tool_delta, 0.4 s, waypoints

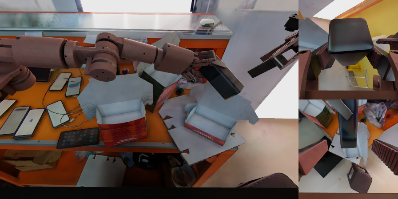R 277 207 315, -33 88 34, 71 0 70, 80. L 206 263 378, 94 32 11, 34 -88 -33, 56. Base. Head 0 46. Camera 576, 0 72 69, 100 0 0

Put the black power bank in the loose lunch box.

R500500500500500499502 L501500503500500500460 B500500499 E500499
